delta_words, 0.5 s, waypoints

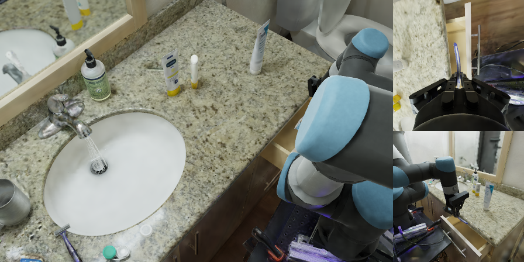R 350 875 689, -15 98 14, 69 21 -69, 10. Camera 921, 0 82 57, 100 0 0

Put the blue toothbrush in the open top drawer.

R down 26 tipaway 0 close 10
